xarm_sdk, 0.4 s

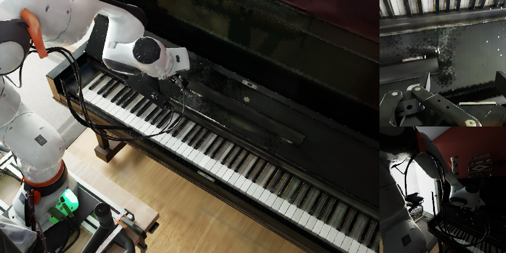R 483 -93 217, 49 20 -85, -4 98 21, 88. Camera -238 -695 1240, 47 34 -81, 59 -81 0
arm.set_servo_cartesian([482.8, -92.9, 216.6, 166.0, 29.3, 175.2])
arm.set_gripper_position(850)

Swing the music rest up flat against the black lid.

arm.set_servo_cartesian([484.4, -94.8, 214.3, 166.2, 29.2, 175.1])
